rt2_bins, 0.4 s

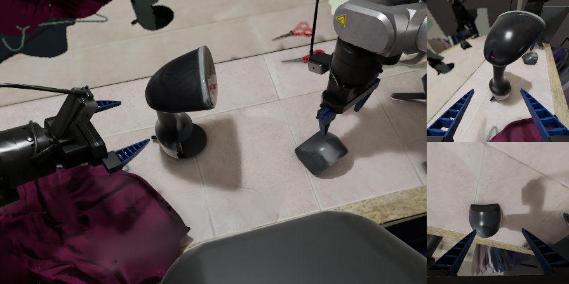R 377 -361 105, -22 -8 -97, 38 -93 -1, 101. L 435 100 197, 36 -82 -44, -92 -40 0, 101. Camera 130 6 741, 38 -10 -92, -24 -97 0

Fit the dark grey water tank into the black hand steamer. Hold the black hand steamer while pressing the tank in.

0 108 156 122 128 126 126 0 128 128 128 128 128 128 0
